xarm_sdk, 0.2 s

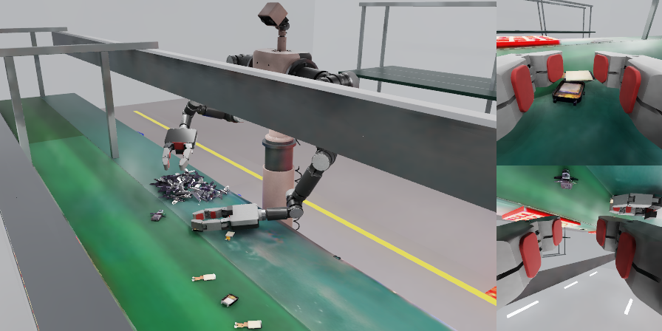R 502 -90 170, 48 80 -36, -86 51 1, 56. L 524 206 38, 90 -44 -8, -44 -90 -3, 35. Base. Camera 1060 1715 855, -43 -83 -34, -89 46 0
right.set_servo_cartesian([502.3, -90.5, 170.4, 177.7, 68.7, -123.1])
right.set_gripper_position(449)
left.set_servo_cartesian([524.3, 206.0, 37.6, -162.2, -85.1, -43.8])
left.set_gripper_position(280)
base.move(0.0, 0.0, 0.0)

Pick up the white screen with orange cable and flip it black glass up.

right.set_servo_cartesian([502.3, -90.5, 170.4, 177.5, 68.7, -123.4])
right.set_gripper_position(444)
left.set_servo_cartesian([522.5, 205.9, 36.4, -162.2, -85.1, -43.8])
left.set_gripper_position(274)
